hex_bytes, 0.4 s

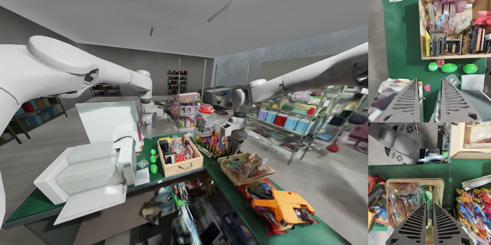R 302 409 488, 9 100 2, -37 1 93, 13. L -225 381 620, -5 99 13, 33 14 -93, 57. Base. Camera 566, 2 41 91, 100 -4 0

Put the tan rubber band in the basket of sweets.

7ED80E6857F080D804E2880080080080080080083F800800800
